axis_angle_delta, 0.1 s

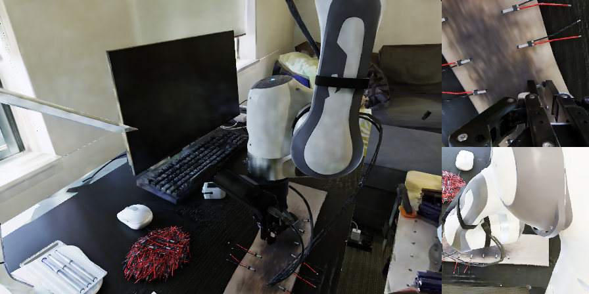R 369 127 22, 0 0 -100, 95 -32 0, 15. Camera 158 611 497, 50 -75 -44, -84 -54 -5

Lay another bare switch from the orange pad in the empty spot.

position: 0.1 0.1 -0.1; rotation: 0.90 0.43 0.06 0.4; gripper: 2.5
